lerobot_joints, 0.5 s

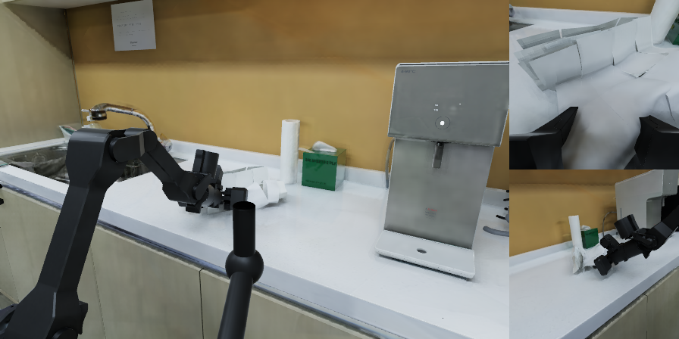R joints 11 122 74 20 -9 -5, 564 134 17, 83 32 -45, 36 -93 1, 45. Camera -128 -426 381, 81 51 -29, 54 -84 0
{"j1.pos": 10.7, "j2.pos": 121.5, "j3.pos": 74.0, "j4.pos": 20.5, "j5.pos": -9.2, "j6.pos": -5.1, "grip.pos": 52}

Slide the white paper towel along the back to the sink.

{"j1.pos": 13.5, "j2.pos": 125.3, "j3.pos": 78.7, "j4.pos": 19.2, "j5.pos": -8.5, "j6.pos": -4.2, "grip.pos": 53}
